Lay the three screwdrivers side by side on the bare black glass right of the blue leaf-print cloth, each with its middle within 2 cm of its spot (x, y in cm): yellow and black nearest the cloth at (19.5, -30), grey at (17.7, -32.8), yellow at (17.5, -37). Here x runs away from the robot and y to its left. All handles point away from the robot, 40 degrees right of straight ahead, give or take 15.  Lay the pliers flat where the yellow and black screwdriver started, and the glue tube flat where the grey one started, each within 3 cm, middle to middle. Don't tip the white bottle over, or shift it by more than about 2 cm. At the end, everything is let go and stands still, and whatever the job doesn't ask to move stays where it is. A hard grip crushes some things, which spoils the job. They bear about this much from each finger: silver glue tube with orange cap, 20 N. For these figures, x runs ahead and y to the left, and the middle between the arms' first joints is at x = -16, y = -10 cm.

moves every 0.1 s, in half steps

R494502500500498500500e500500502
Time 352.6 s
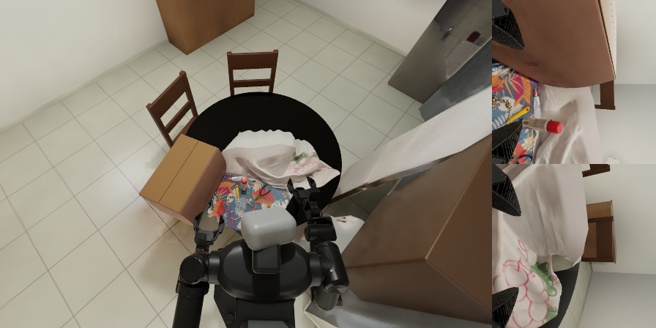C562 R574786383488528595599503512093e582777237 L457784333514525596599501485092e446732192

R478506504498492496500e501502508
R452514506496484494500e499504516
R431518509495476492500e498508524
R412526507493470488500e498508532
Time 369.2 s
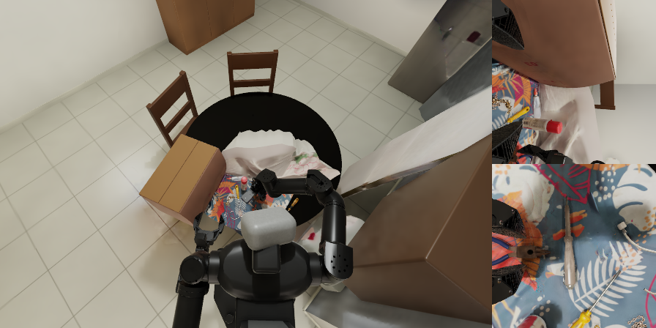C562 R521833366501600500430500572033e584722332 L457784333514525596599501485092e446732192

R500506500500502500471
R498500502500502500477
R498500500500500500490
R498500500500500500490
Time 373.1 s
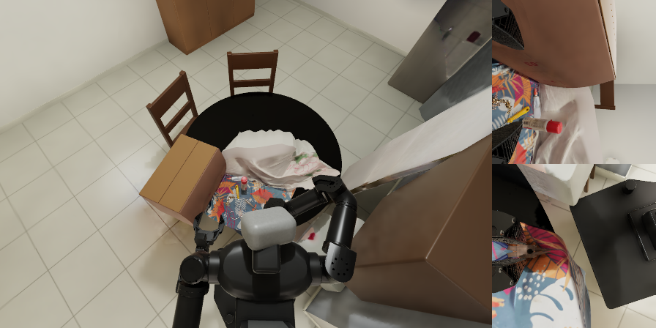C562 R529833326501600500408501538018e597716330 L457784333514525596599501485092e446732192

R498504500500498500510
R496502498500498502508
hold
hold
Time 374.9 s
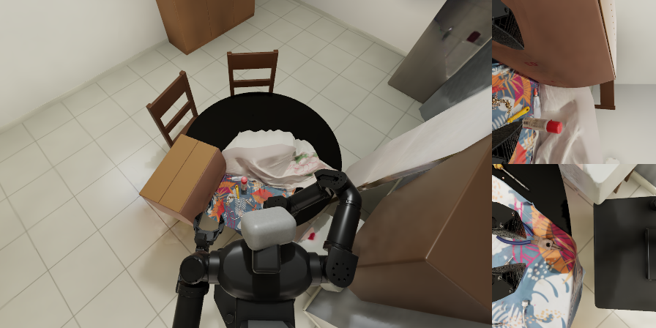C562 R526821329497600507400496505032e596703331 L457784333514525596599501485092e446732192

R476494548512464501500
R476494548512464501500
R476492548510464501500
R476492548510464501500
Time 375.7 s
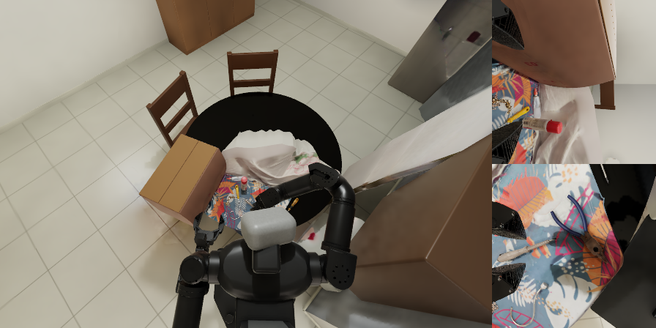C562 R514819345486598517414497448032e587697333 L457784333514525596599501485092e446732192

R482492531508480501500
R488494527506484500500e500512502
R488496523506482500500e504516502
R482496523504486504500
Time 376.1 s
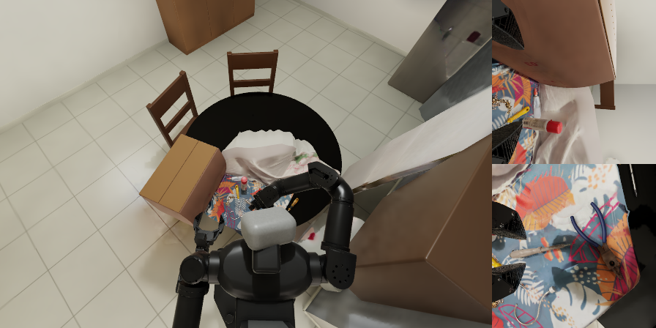C562 R512818350484597519422499437032e585698333 L457784333514525596599501485092e446732192

R485496517502486502500
R489496515504490500500
R489494517504490502500e506514500
R489494517504490502500e510518499
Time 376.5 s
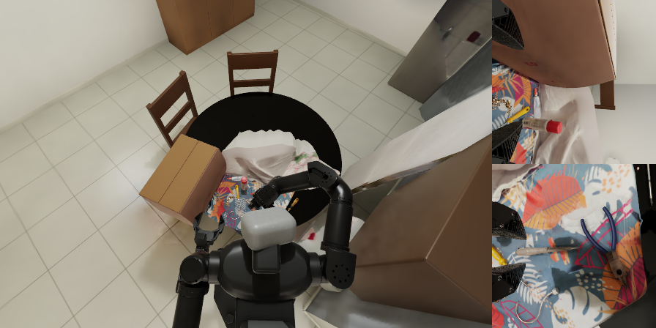C562 R510818352482596519428500431032e584698333 L457784333514525596599501485092e446732192

R487496517504490502500
R489496511502492502500
R494498506
R496496506e504508500
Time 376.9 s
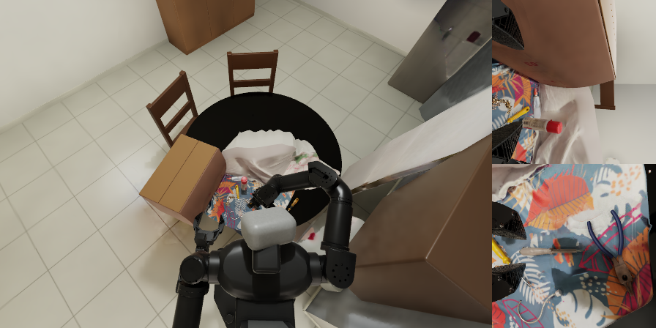C562 R509818354480596519431500427032e585700333 L457784333514525596599501485092e446732192

R496496504
R496498504
R498498504
hold
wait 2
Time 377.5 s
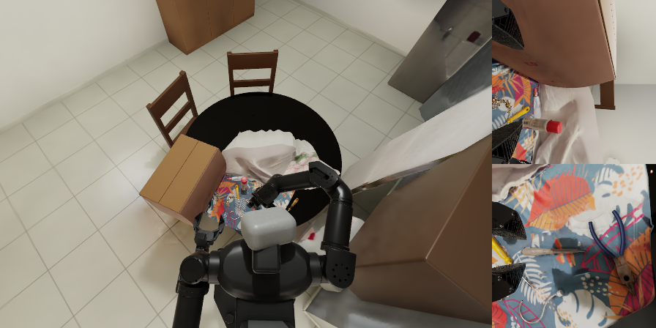C562 R509818354480596519431500428032e585701333 L457784333514525596599501485092e446732192

hold
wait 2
R496520504
R492538507500498500500
R490552505500496500500
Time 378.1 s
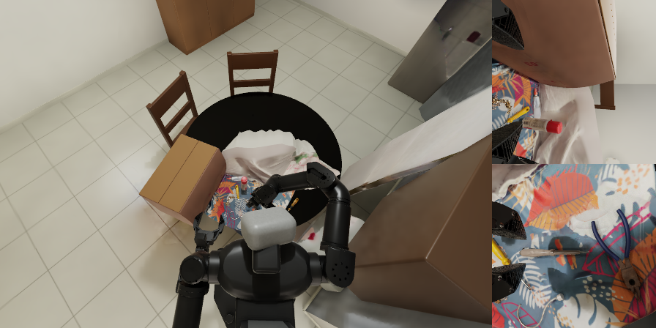C562 R508822356480596520432501427032e583703334 L457784333514525596599501485092e446732192

R490556505e486552501
R492548503e492552501
R492538499
R490530503
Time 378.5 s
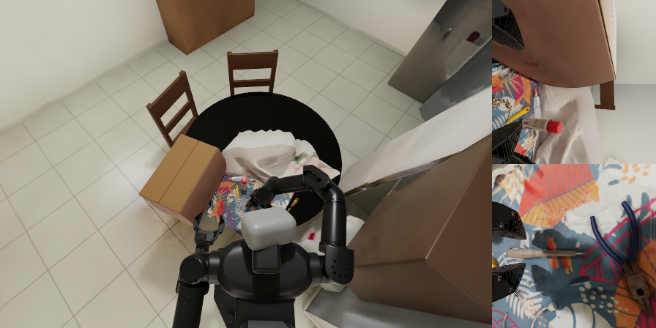C562 R506830357480596520432501427032e581711334 L457784333514525596599501485092e446732192

R492528503
R496520500498498500473e500526498
R500508496498498500473e506520498
R496502496498500502480
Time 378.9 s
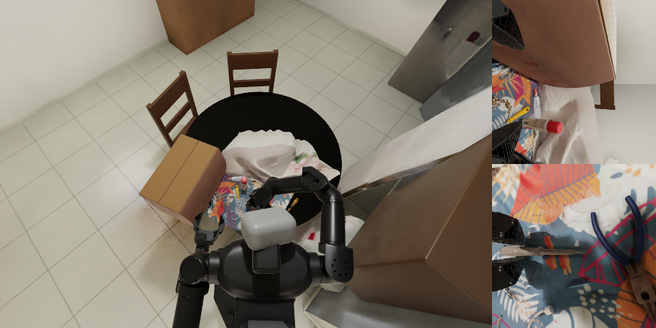C562 R506833357480596519433500426015e580715333 L457784333514525596599501485092e446732192

R498500498500500500491
R500500498500500500491
R500500498500500500491
R498480498
R500458500
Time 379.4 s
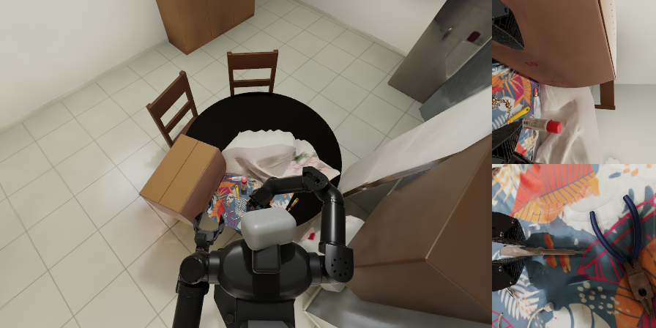C562 R506832356480596519433500426015e581715333 L457784333514525596599501485092e446732192

R498430504
R498418506
R496446506e518478499
R498478506e512500499
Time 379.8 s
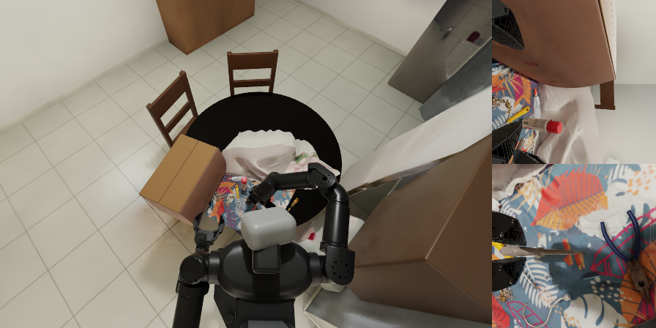C562 R505819357480596519433501426015e584707334 L457784333514525596599501485092e446732192

hold
hold
hold
hold
R502500498500502500490e502500500
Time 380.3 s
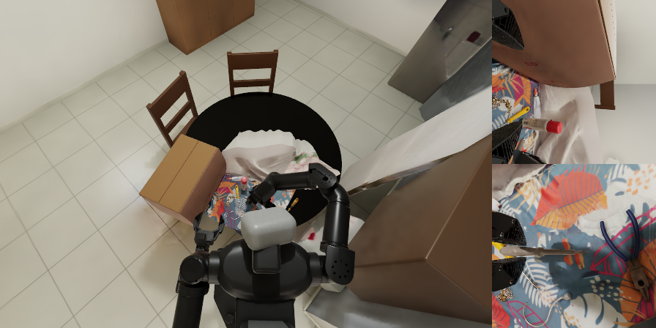C562 R505819357480596519433500426015e585708333 L457784333514525596599501485092e446732192

R502500494496506504490e506496500
R501500488494514506490e512490499
R507500487493520509490e518486497
R513500485491526511490e522480496
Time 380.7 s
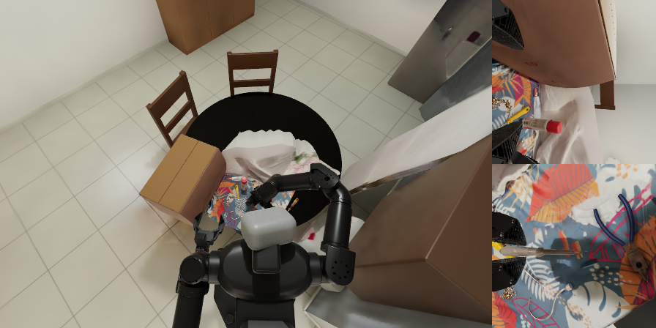C562 R505819355476595517425493435015e587706333 L457784333514525596599501485092e446732192

R521500486489534511490e528476494
R531500490487540509490e529474492
R544500497489548509490e533472489
R559502506490554507490e537470487
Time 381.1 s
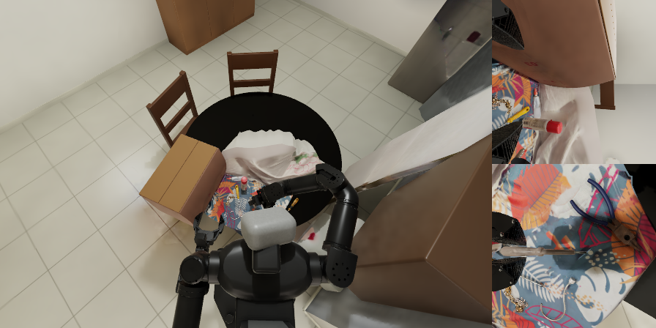C562 R511819354474595518409482463015e593701331 L457784333514525596599501485092e446732192

R577506506490558505490e537468485
R593508511492562501490e539468483
R613512511494564494490e539470481
R629512508495564492490e537470481
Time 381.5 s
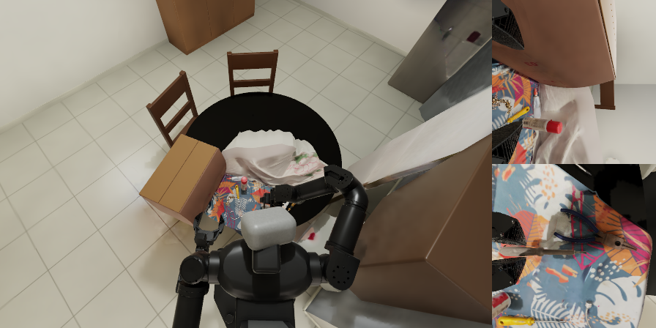C562 R531821356483596523402481508015e601696328 L457784333514525596599501485092e446732192

R643512501495562488490e537470479
R650510492497560484490e535474479
R645506485499556482490e533478479
R638502473499548482490e529480480
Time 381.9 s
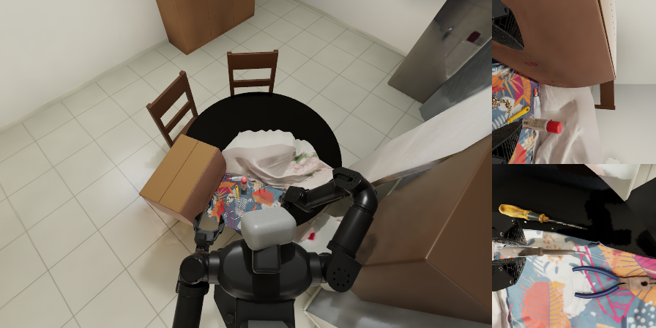C562 R560823354504597524413491548015e607691324 L457784333514525596599501485092e446732192

R624498468499542482490e525482482
R606496470499534484490e519486485
R578496474499524488490e513488489
R547496484500514494490e508492493
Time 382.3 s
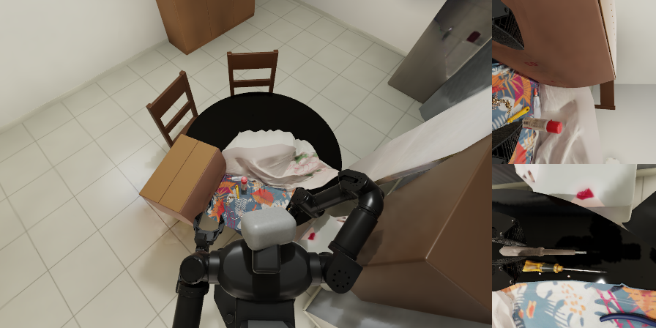C562 R579823349518596520424500566015e611689322 L457784333514525596599501485092e446732192

R518498495500506498490e504496498
R506498502
hold
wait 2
R502516502
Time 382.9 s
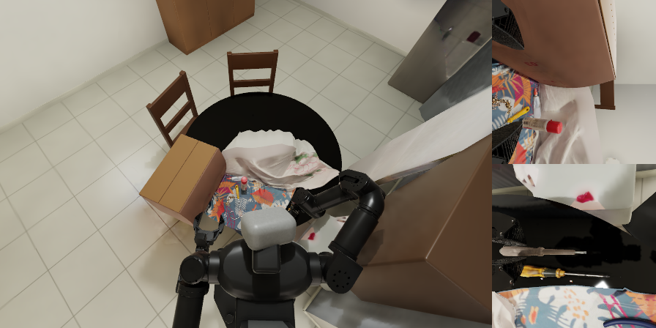C562 R580823349519596520426500567015e611689321 L457784333514525596599501485092e446732192

R502532502
R500534498
R498528498
R498522502
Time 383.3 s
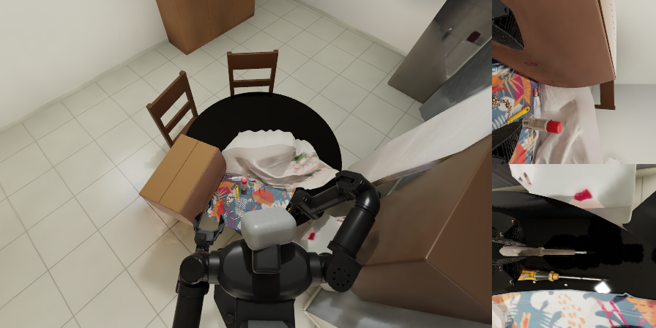C562 R581829348519596520426501567015e610693323 L457784333514525596599501485092e446732192

R500520502
R498514502
R498514500
R498514502
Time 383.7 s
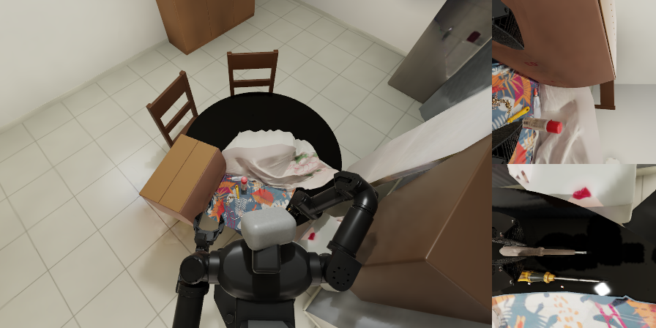C562 R581832348519596520426501567015e609696324 L457784333514525596599501485092e446732192

R500516502
R498512502
R498506502502500500514
R498502502502500500510
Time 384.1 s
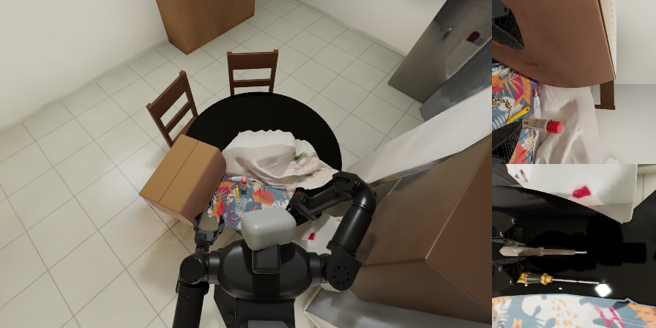C562 R581833349519596521426500567019e609698324 L457784333514525596599501485092e446732192

R498502500500498500508
hold
hold
hold
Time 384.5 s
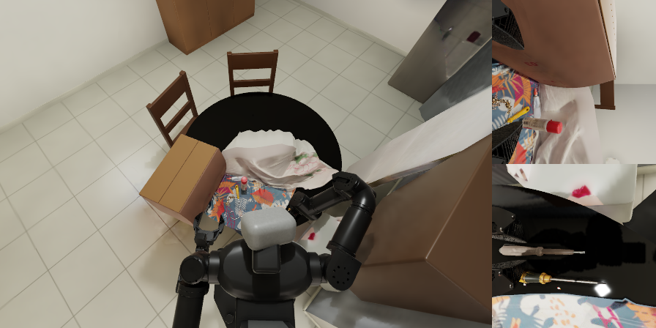C562 R581834348519596521426500567024e609697324 L457784333514525596599501485092e446732192

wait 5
R500474500500502500507
R500450500500504502507
R494440502503518508505
R492444503505530514500
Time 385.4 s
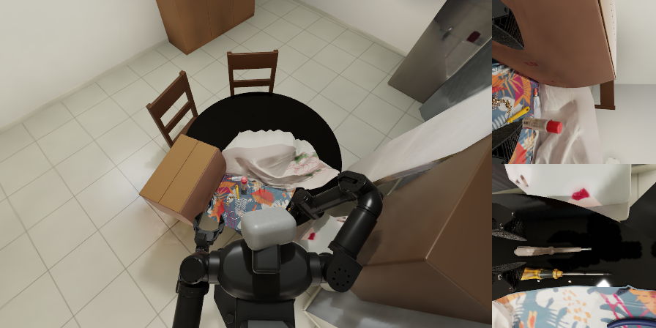C562 R581825348518596520432497573030e613693321 L457784333514525596599501485092e446732192

R470462506505534518500
R455478510505534518500
R438492509506534520500
R434498505506534520500
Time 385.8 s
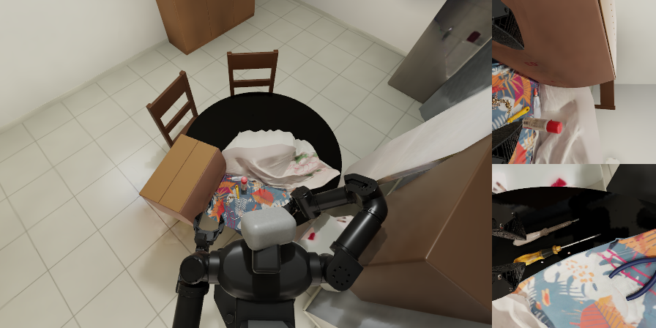C562 R573821351511597521453487587030e618698319 L457784333514525596599501485092e446732192

R432500505504534520500
R433500509503534518500
R435500511505536518500
R432500507504534520500
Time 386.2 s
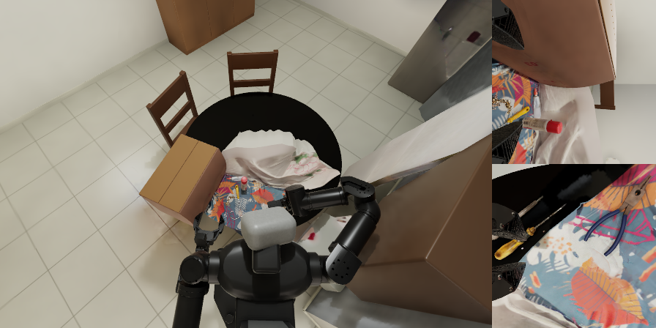C562 R561821353505597522478479595030e616711320 L457784333514525596599501485092e446732192

R432500505504534520500
R435498509504534520500
R432500507504534520500
R435500509503536518500e468574498
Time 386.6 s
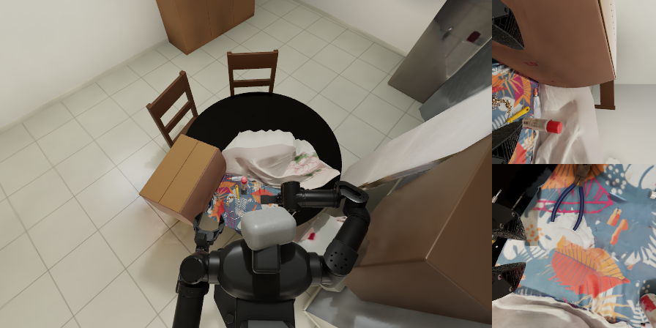C562 R549820355499597526504474596030e613727319 L457784333514525596599501485092e446732192

R432502505502536520500e461572495
R437498511504536520500
R440500507504536520500
R438502505501536518500e461552491
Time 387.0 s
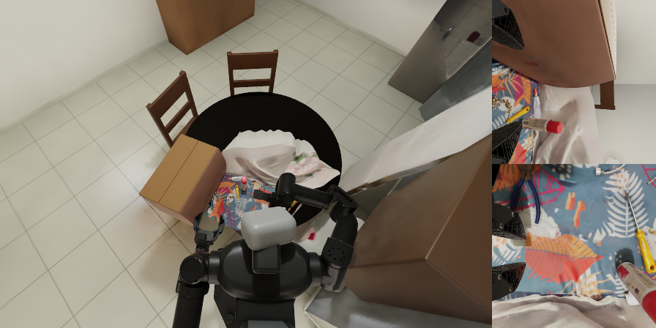C562 R536820357494595531532473591030e605741317 L457784333514525596599501485092e446732192

R440502507501536518500e468532498
R443502510503536518500
R446502508503536516500
R442502504501534516500e480510502
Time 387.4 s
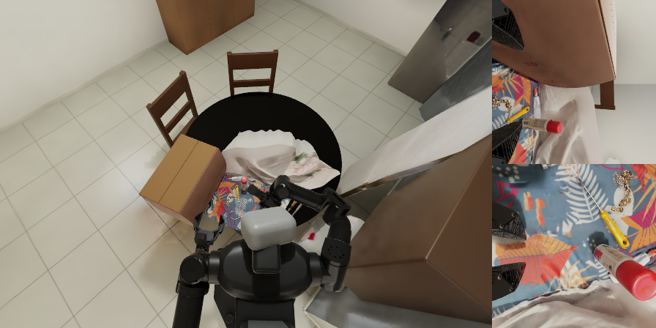C562 R524820359491593535557476578030e599747316 L457784333514525596599501485092e446732192

R440502505501534518500e482510501
R449500510505532516500
R444502506503534516500
R442502502503534516500
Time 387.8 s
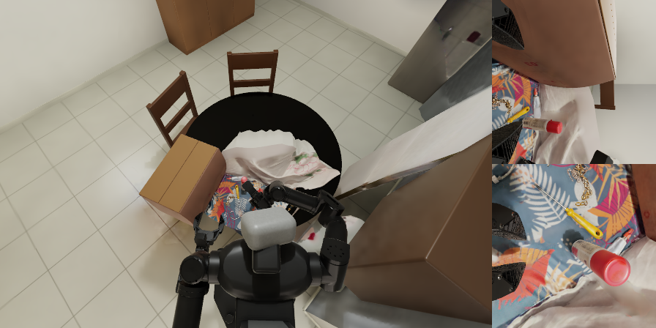C562 R513819362490590542577481560030e594751315 L457784333514525596599501485092e446732192

R440502505503534518500
R442502504503534518500e469524490
R442502504503534518500e465518495
R448502504503528514500
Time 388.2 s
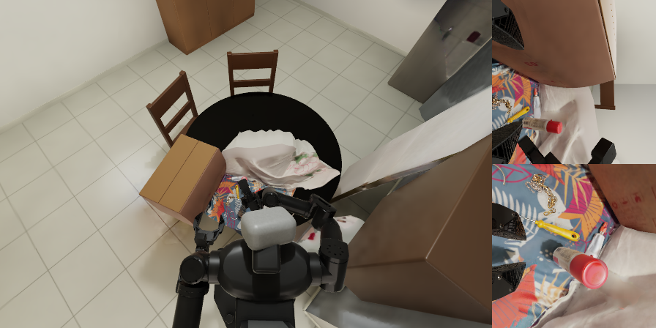C562 R501819364490588547592490539030e587756313 L457784333514525596599501485092e446732192

R466504501501518508500
R472504500501516508500
R472500506503518510500
R472500500501516508500e480502502
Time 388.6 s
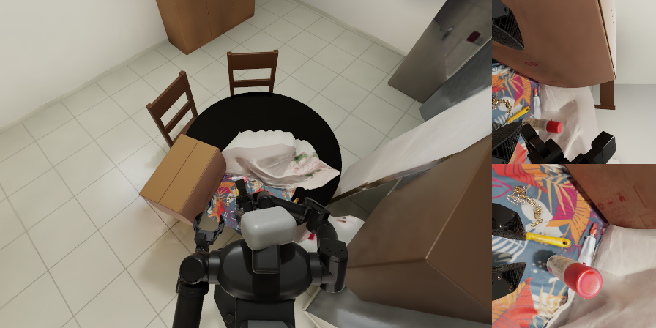C562 R495819365490586550596495527030e582759311 L457784333514525596599501485092e446732192

R478500500500512506500e485494509
R484500503502508504500
R486500503502508504500
R486500501500508504500
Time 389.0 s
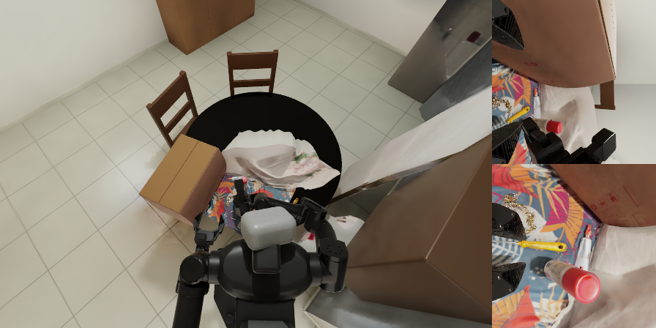C562 R492819365491585551598498520030e579759312 L457784333514525596599501485092e446732192

R486502499500508504500e488494507
R486500503500508504500e489492509
R490500503500506502500
R494500500
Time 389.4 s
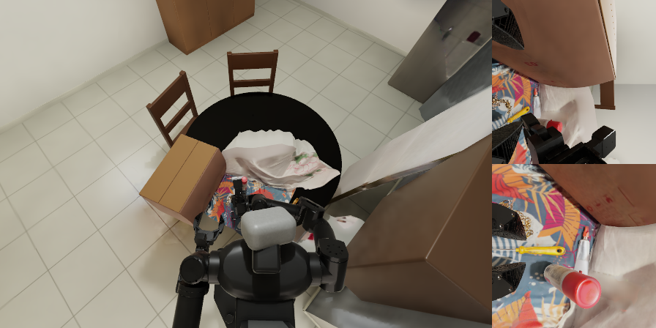C562 R489819366492585552599501515030e577759312 L457784333514525596599501485092e446732192

hold
hold
hold
R499516510
R496532522
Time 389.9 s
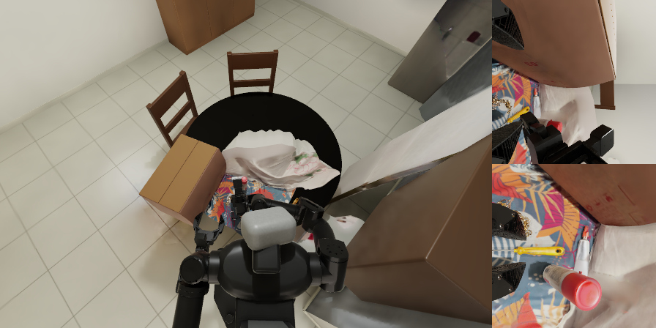C562 R489821367492585552599501514030e577759312 L457784333514525596599501485092e446732192

R496544526
R496546526
R498538524e487490511
R498528520e489488513
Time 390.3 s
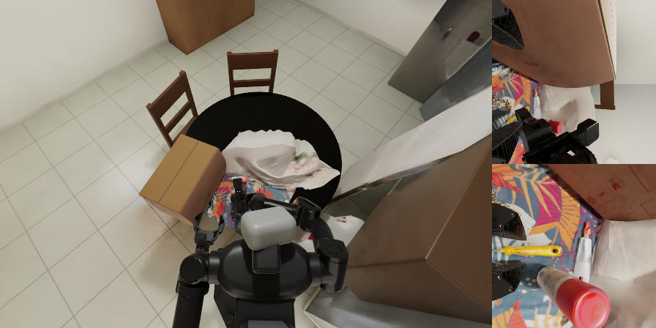C562 R488830372492585551599501514030e574758313 L457784333514525596599501485092e446732192

R497522518
R497522516
R499514510502500500476
R498502504502500500476
